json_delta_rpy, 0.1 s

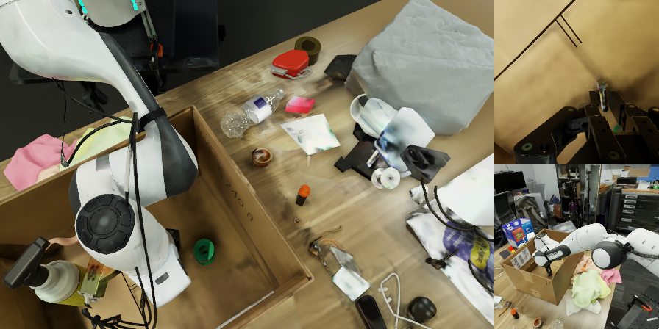R 755 199 30, 1 3 -100, -98 21 0, 18. Camera 876 348 739, -45 3 -89, 7 100 0

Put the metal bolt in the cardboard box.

{"arm": {"position": {"x": -0.7, "y": 0.5, "z": 20.7}, "rotation": {"roll": -0.2, "pitch": 0.0, "yaw": 0.6}, "grip": 0.39}}
